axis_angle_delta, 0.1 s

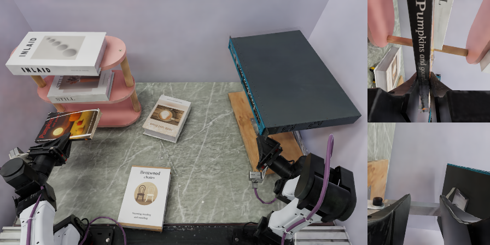R 321 -321 139, 73 69 -3, -14 19 97, 39. L 289 358 210, 99 0 -15, 15 11 98, 12. Camera -89 -44 844, 57 1 -82, 0 -100 -1

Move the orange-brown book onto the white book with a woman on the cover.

right position: 0.0 0.0 0.0; rotation: -0.54 -0.84 -0.02 0.1; gripper: 4.0
left position: 0.9 0.2 6.0; rotation: 0.59 -0.77 0.23 8.8; gripper: 0.0
